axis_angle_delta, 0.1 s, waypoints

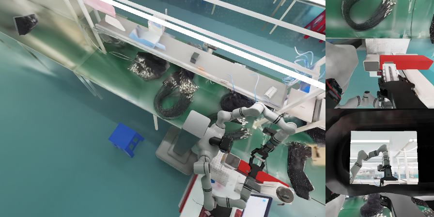R 321 21 539, 0 99 11, 100 0 0, 65. L 322 52 508, 0 -50 -87, 100 1 -1, 60. Camera -230 -412 1696, -20 35 -92, 87 50 0

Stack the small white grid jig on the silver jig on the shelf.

right position: -0.1 0.0 -0.5; rotation: -0.97 -0.13 0.22 1.3; gripper: 6.6
left position: 0.0 -0.3 0.2; rotation: -0.12 -0.96 -0.26 0.5; gripper: 1.9
